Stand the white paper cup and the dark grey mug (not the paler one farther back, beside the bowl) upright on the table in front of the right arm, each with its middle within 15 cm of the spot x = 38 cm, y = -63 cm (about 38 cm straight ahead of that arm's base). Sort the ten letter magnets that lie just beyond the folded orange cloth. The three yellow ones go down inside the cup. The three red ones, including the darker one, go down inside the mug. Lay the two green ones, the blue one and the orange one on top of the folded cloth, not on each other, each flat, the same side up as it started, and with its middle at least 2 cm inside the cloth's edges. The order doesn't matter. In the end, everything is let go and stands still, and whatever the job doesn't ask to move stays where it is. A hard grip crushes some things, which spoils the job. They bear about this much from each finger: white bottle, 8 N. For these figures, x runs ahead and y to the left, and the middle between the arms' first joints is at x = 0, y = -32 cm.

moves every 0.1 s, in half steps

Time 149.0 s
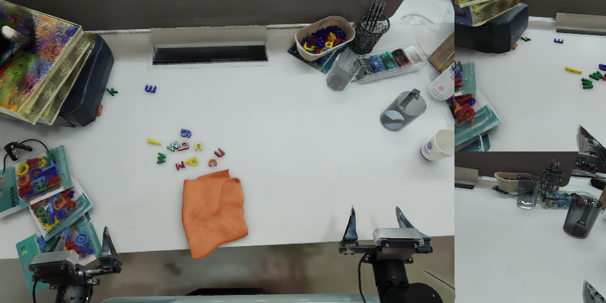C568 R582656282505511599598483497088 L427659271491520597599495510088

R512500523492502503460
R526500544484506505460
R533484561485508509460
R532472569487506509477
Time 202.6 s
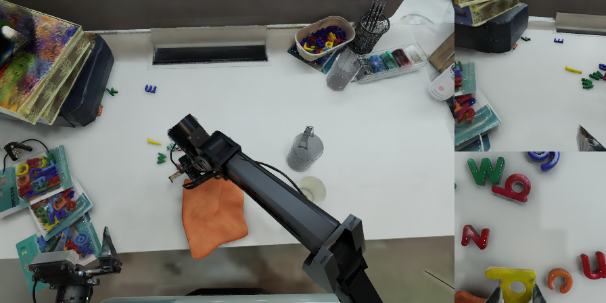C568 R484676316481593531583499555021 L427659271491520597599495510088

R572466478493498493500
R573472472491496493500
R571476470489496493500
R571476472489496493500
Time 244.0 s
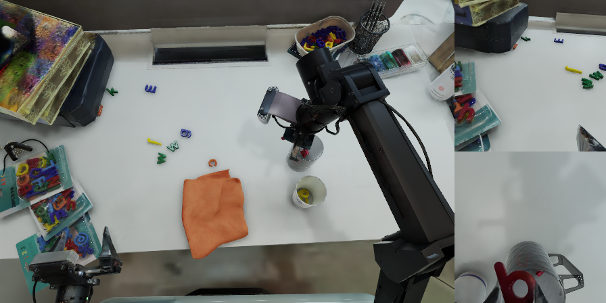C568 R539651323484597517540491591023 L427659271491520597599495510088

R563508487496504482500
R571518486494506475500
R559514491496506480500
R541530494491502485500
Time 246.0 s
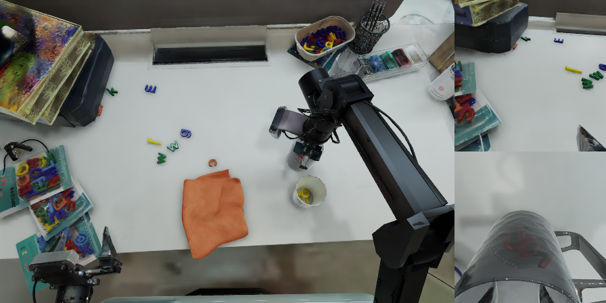C568 R551670322498600503541498591029 L427659271491520597599495510088

R504508496
R504508496
R504506496
R502504496
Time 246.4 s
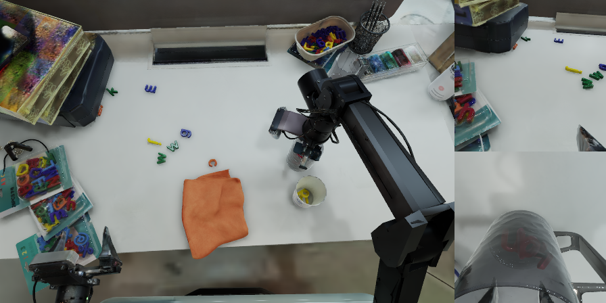C568 R551671322500600503541498591029 L427659271491520597599495510088

hold
hold
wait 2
R500470500502500500500 L519504514490504503460
R500440500504500502500 L538508527480508504460
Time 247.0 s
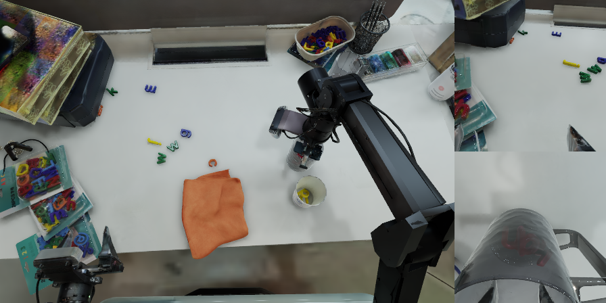C568 R551668322500600503541497591029 L430661272494527596600497507064

R500448500 L528498525486506503461
R509450491506500503500 L531496531486504505480
R515440487512500503500 L547504538477508506492
R511446491512500503500 L537500531484506505500
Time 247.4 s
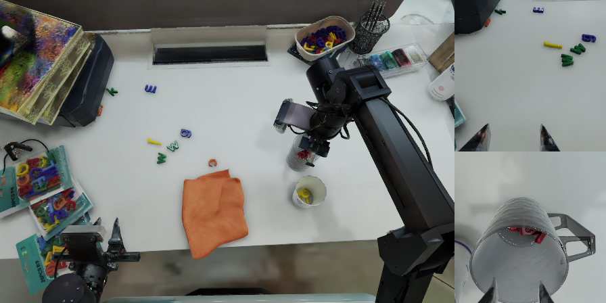C568 R552658320499600508542494591029 L438662277499540591600502500035

R517466491506512505500 L535500531482506502500
R523484488499524506500 L547506538474508504500
R517486489499522506500 L540506530480508504500
R519486486505526506500 L538510527478506504500
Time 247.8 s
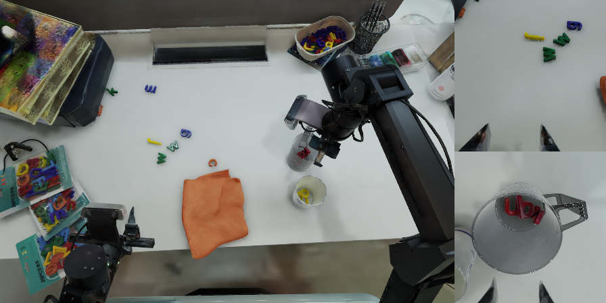C568 R556655318498600508552494585029 L446663284503553585600504494035

R524490480507530507500 L545512534471508506500
R519486488507524507500 L538510527478506504500
R525488492511526509500 L540512524476508504500
R532492483513532509500 L550514530469510505500
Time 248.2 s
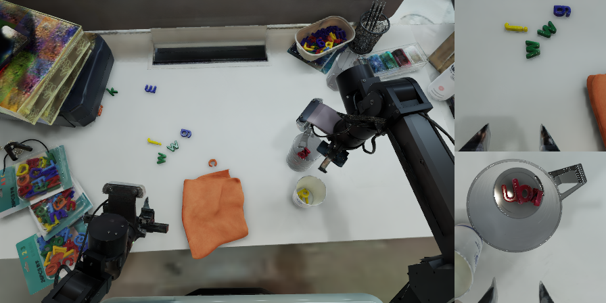C568 R561654314497599512565493575029 L453665291504566575599506488035

R521488490513524509500 L540512524478508504500
R523488492515526507540 L540516522475510506500
R529492486515530509540 L550516530469512507500
R523490490513526507540 L540510524476510504500
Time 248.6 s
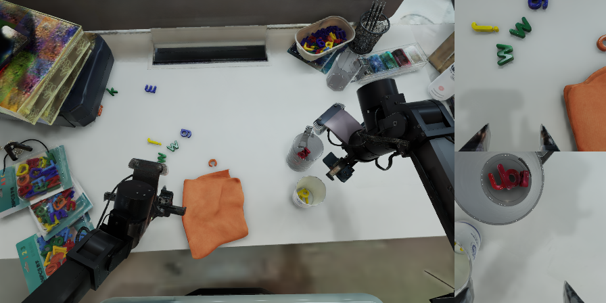C568 R567653310496598520578491562068 L462666297507577564598507481035

R527488492515528507526 L541514518473510506500
R529492486515530509514 L548516526467512507500
R527490490513524507505 L538512519473510506500
R525488492513526507500 L539514515471510506500
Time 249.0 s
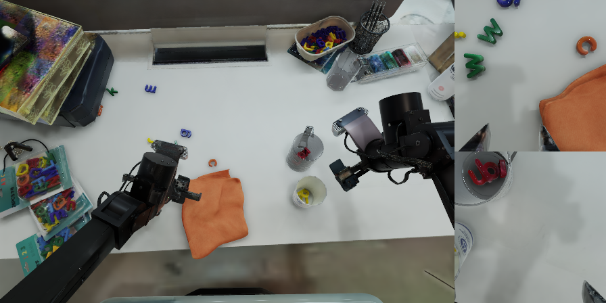C568 R572652306497596527587490548087 L470668303508586550596506474035

R529490486515532509500 L548514524467512507500
R527490490513526507500 L539514517475510506500
R527490492515526507500 L535514513473510508500
R531492489515530509500 L544512524467512509500
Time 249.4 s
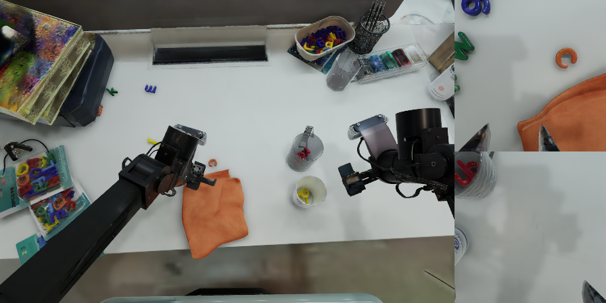C568 R577652303498594534595491531087 L479670310507593536595506468035

R527490492513524507500 L537512515473510506500
R527490494513524507500 L534514505471512506500
R527492490513526507500 L539508513469512507500
R527490490514526505500 L537510515471512506500
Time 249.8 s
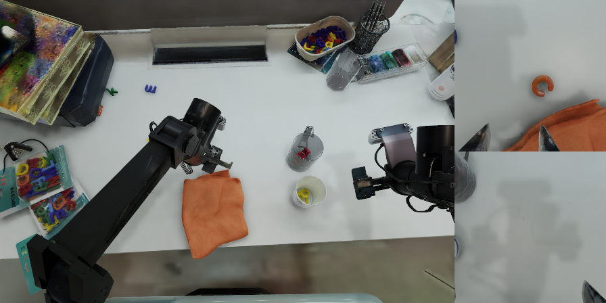C568 R583651299501592539599493514087 L487672317506598521592503461035

R527488490516526505500 L526512500473510506500
R529490490514526505500 L518504498479508506500
R529490492514524505500 L516504497484506505500
R520492498510516503500 L511504491486504503500
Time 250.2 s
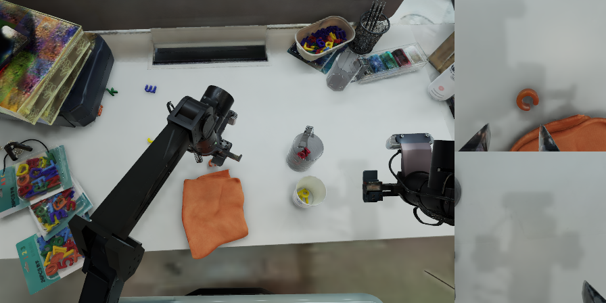C568 R587650296504589544600496500087 L492673320505599511590501457035

R516492499510514503500 L501502488490504503500
R516492501510514503500 L497498488494502501500
R516492499510514503500 L497496490
R516492499508512503500 L499498490
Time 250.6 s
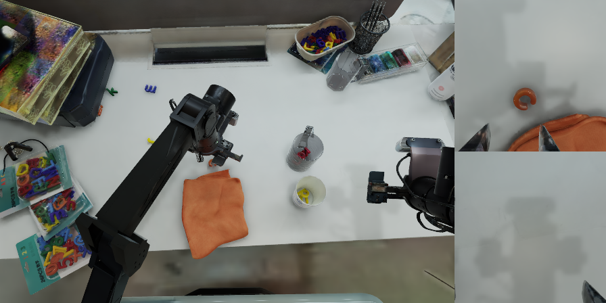C568 R590649294506588547600498491087 L492674319504600509590500457035

R516494499508512503500 L499496492
R514494499508512503500 L499494492
R510494503508508501500 L499494494
R505492506506502499500 L498496496
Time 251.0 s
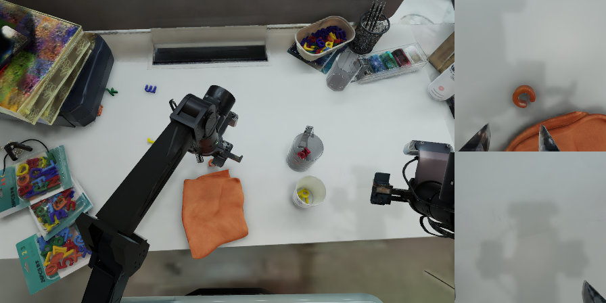C568 R592649293508587548599499486087 L492674318504600508590500457035

R503494508 L500496496
R503494508
R503494508
R503494508
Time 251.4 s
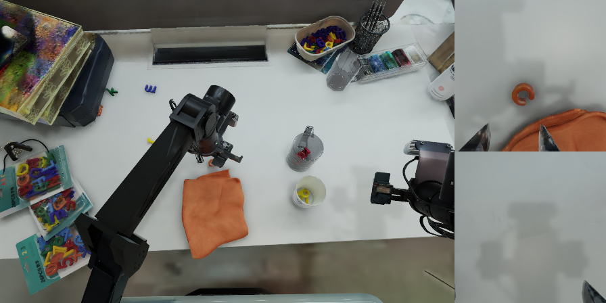C568 R592649294508587549599499486087 L492673318504600508590500456035

R503496506
R502496504
hold
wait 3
L502522500
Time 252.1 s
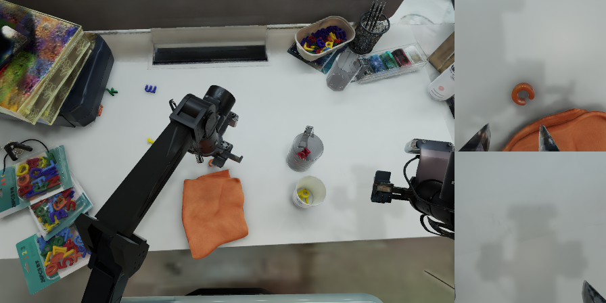C568 R592648294508586550599499486087 L492674318504600507590500456035

L504538500500502500500
L508536505
L507528507
L505524506
